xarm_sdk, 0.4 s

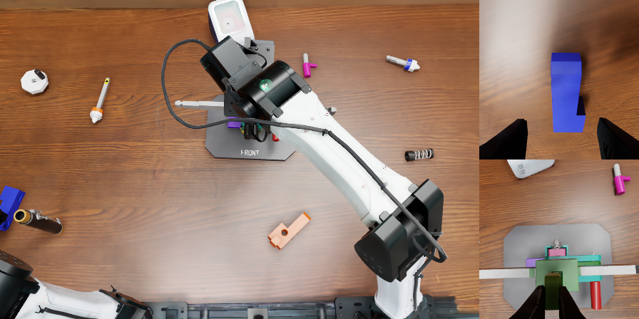R 407 11 194, 49 -4 -87, -9 -100 -1, 10. L 214 552 71, 24 -8 -97, 31 95 0, 50. Camera 49 44 896, 31 -1 -95, -2 -100 0
right.set_servo_cartesian([406.8, 10.6, 194.3, -179.7, -29.4, -5.2])
right.set_gripper_position(87)
left.set_servo_cartesian([213.7, 552.5, 71.3, -180.0, 14.4, 161.9])
left.set_gripper_position(431)

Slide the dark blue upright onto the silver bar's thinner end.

right.set_servo_cartesian([406.8, 8.2, 191.9, -179.4, -30.0, -3.8])
right.set_gripper_position(0)
left.set_gripper_position(433)
